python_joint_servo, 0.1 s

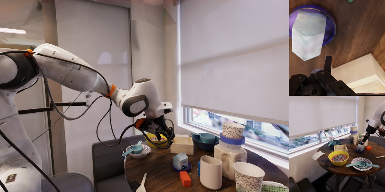R joints 8 -13 -6 -134 9 146 -19, 570 37 126, 41 14 -90, -28 96 2, 69. Camera 172 -554 407, 43 90 -7, 90 -44 -2
arm.servo_j([0.135, -0.227, -0.096, -2.342, 0.150, 2.542, -0.333])
arm.gripper.move(0.069)

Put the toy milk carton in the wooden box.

arm.servo_j([0.084, -0.205, -0.099, -2.324, 0.091, 2.576, -0.246])
arm.gripper.move(0.070)
